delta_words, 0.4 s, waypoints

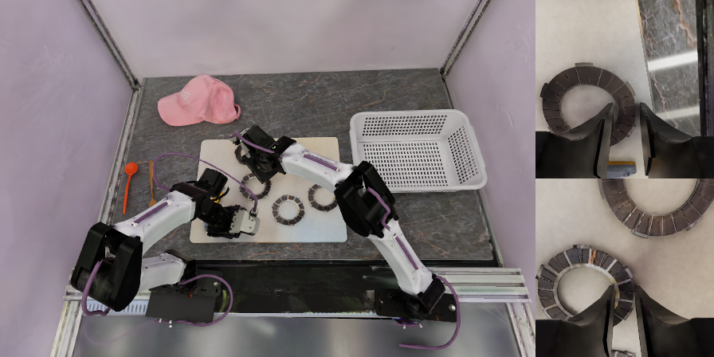R -74 924 483, -33 87 36, 73 -1 68, 20. L -162 925 302, 48 87 -11, -21 0 -98, 25. Camera 945, -6 89 45, 100 6 0

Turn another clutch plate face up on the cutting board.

R left 1 up 9 away 1 tipleft 1 open 16 L left 1 up 8 tipaway 0 close 25
